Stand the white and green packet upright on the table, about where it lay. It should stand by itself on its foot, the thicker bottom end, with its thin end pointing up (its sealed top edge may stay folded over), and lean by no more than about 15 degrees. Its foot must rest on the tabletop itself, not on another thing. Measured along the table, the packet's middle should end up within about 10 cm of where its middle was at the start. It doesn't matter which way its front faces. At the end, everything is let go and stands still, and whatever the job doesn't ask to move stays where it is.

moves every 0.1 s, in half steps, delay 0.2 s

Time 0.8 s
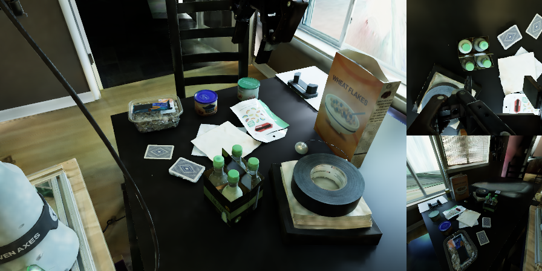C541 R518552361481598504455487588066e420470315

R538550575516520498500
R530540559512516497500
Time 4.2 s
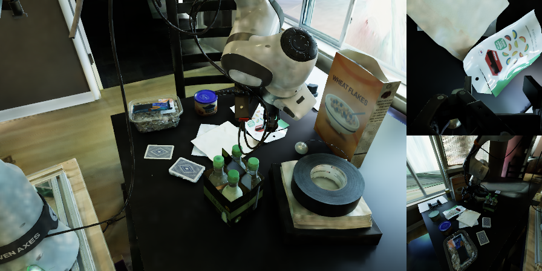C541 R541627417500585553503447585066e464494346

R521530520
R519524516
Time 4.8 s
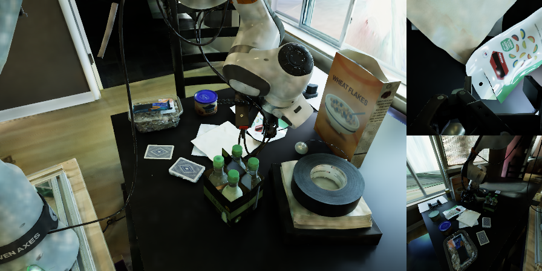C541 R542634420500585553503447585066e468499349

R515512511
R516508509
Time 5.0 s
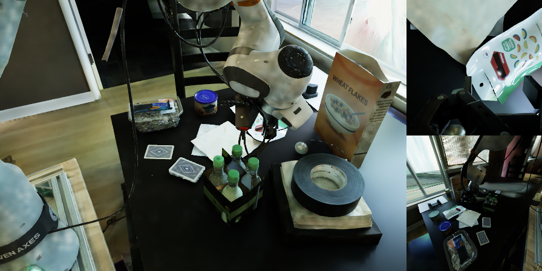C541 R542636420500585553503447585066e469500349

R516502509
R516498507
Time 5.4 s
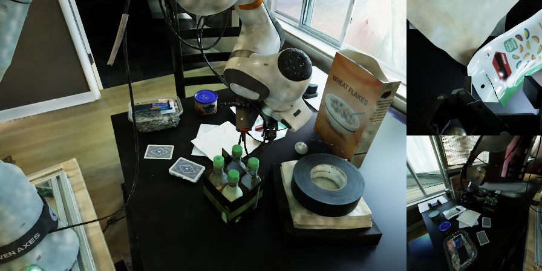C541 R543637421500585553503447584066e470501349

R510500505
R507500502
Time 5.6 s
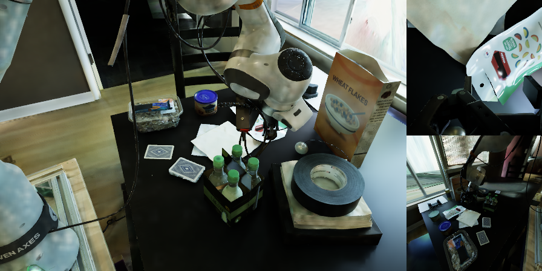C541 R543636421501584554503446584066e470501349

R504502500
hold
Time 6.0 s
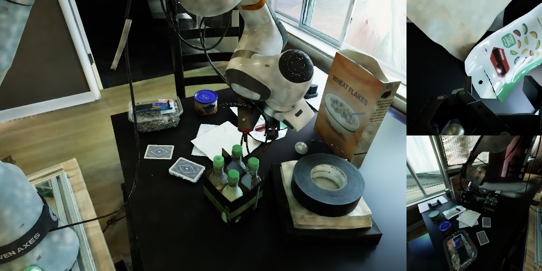C541 R545637421502584555503445584066e470502349

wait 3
R494522502
R491540504500504500500
R491546504
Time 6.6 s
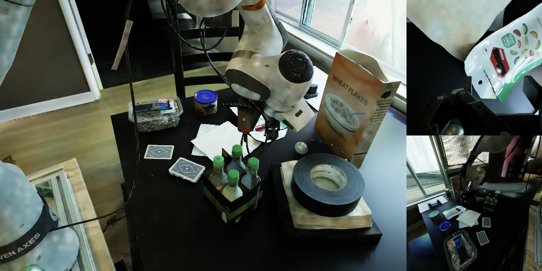C541 R544637421502584555503445584066e471502349

R492550507
R500544511
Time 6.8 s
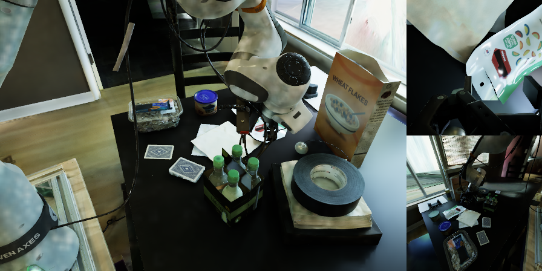C541 R543640421503584555504445584066e471503350

R503536514500502500500
R505528513
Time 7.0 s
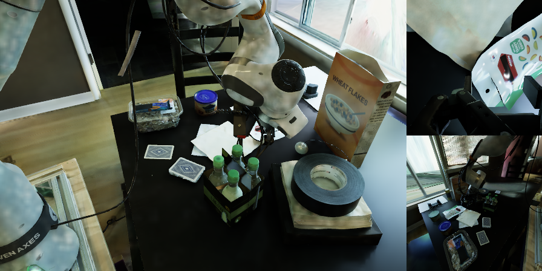C541 R542644422502584554504446584066e473505351

R507522512
R506518510
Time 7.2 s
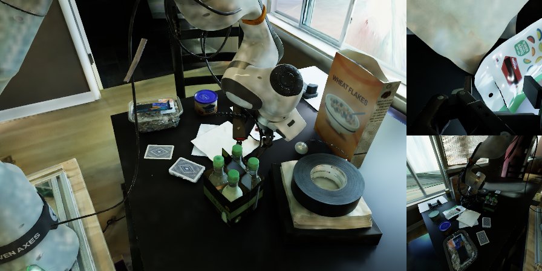C541 R542646423503584554505446584066e474507351

R504518511
R504518511
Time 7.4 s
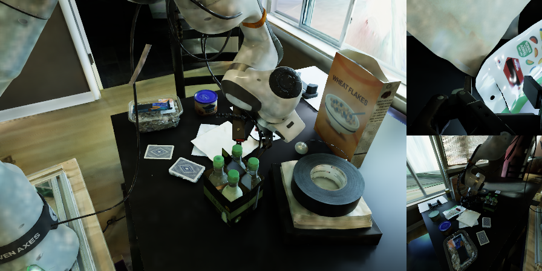C541 R542647423503584554505446584066e474509352

R503518512
R504514509
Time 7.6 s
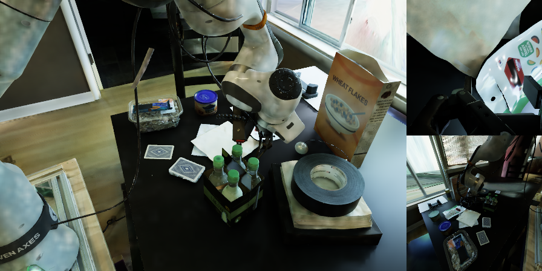C541 R543649424503584554505446584066e475510352

R503508507
R503504503
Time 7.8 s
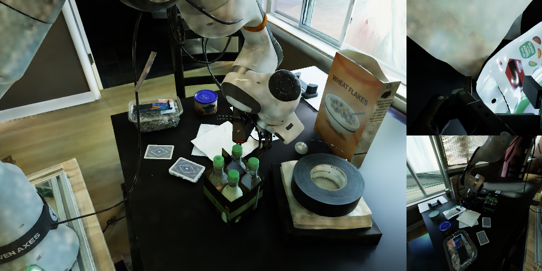C541 R543650425503584554505445584066e475511353

hold
hold
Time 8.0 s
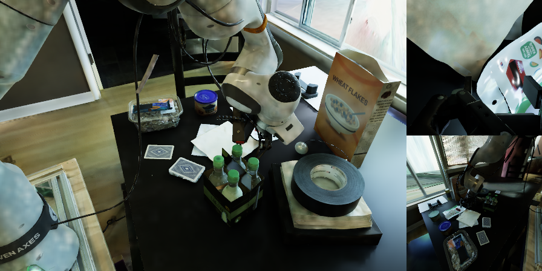C541 R543650425503584554505445584066e476511353

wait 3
R499502503500500500460
R499502503500500500460
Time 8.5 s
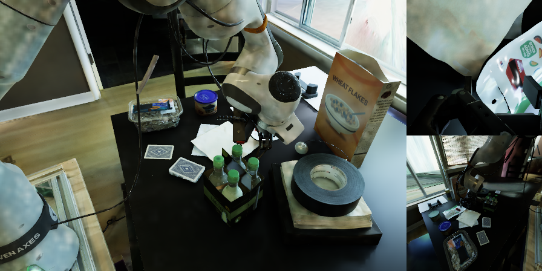C541 R543650425503584555505445584066e476511353

R499500503500500500460
R500500500500500500460
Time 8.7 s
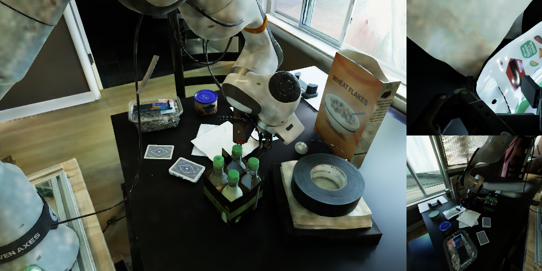C541 R543650425503584555505445584052e476511353

R500500500500500500460
R500500500500500500468
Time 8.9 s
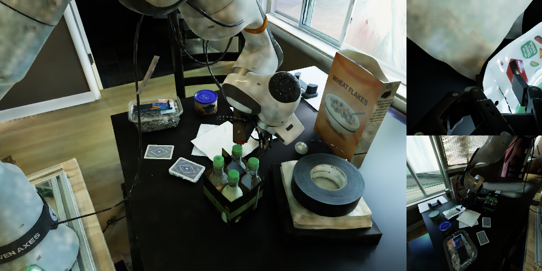C541 R543650425503584555505445584032e476511353

R498500501500500500478
R499500498500502500482
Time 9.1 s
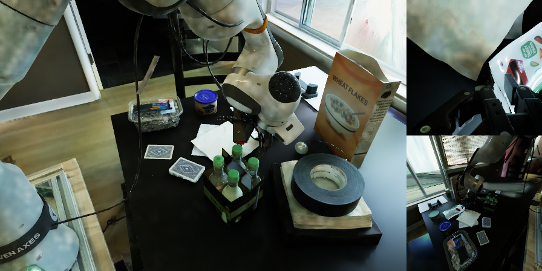C541 R543650425503584555505445584018e476511353

R499502498498502501482
R499502496498500501482
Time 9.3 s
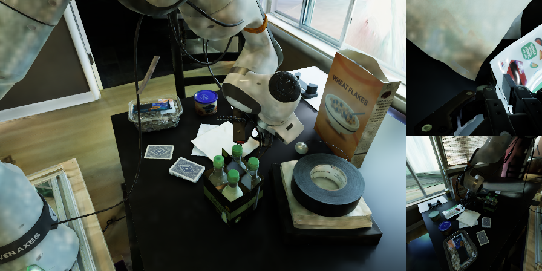C541 R543650426503584555505445583017e476511353

hold
hold
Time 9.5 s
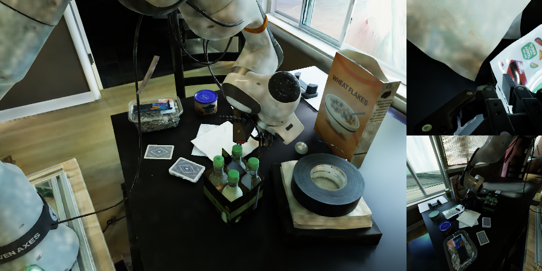C541 R543650426503584555505445583017e476511353

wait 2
R504478499496500495490
R507456502494500491490
R505422502490500487490
R501390504490500485490
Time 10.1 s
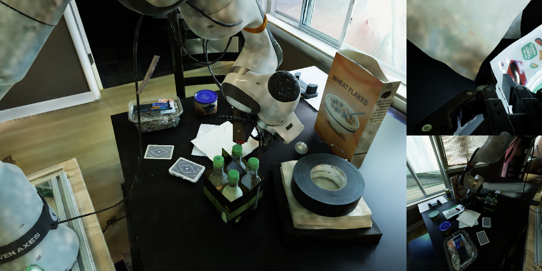C541 R544650426505584554504446584017e475511353

R493366503489502483490
R482354498488502481490
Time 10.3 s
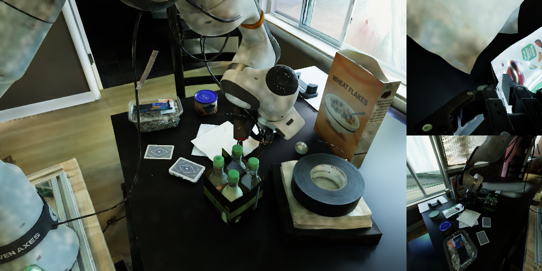C541 R546645427508585552502448585016e473508354

R474356499488502481490
R468362500487502484490
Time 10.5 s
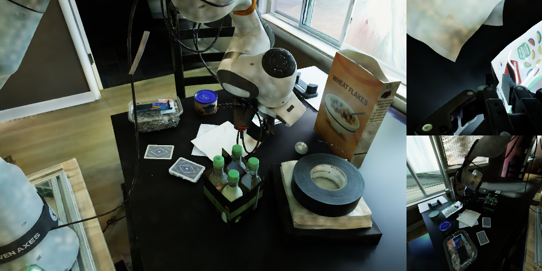C541 R547636429513586550500450586016e468503355

R468372506485502489490
R469380510484502491490
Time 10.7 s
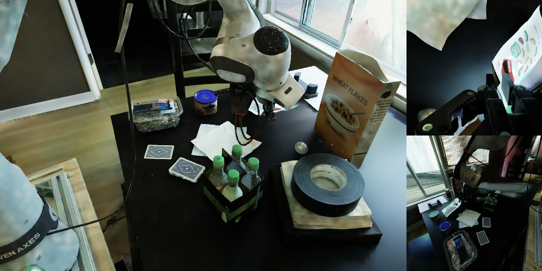C541 R546626431518586548497452588015e462498355

R464406529483502494490
R454430546484502498490
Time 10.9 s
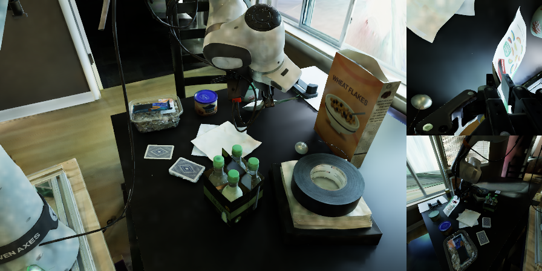C541 R545617433522587544496456590015e456493356

R457462532489500500490
R457480534490500502490
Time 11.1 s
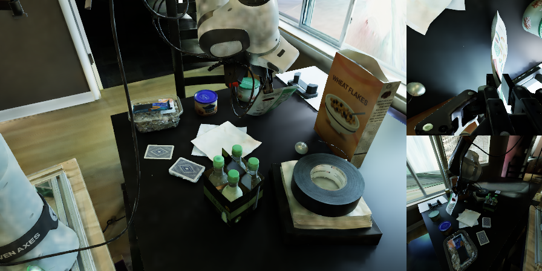C541 R544610437525588540495459591015e451491358

R463490536488502503490
R466494544487502501490
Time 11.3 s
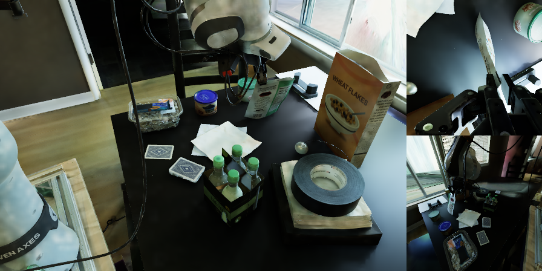C541 R540608442526588539495461592015e447491360

R467496552487502501490
R477500541490500502490
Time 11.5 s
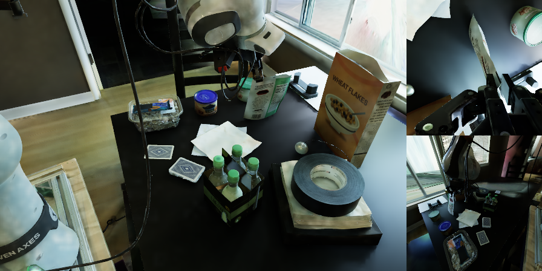C541 R538608445527589536495463593015e444491362

R486502536490500502490
R493502526490500502490
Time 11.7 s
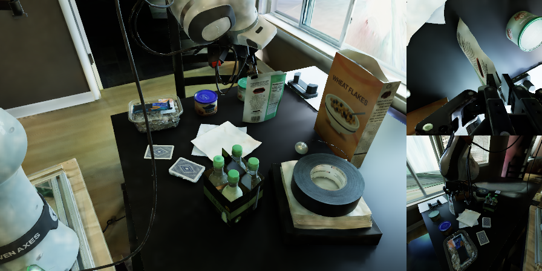C541 R534607449528590535495465594015e442491364

R496500523490502502490
R497500519493502503490
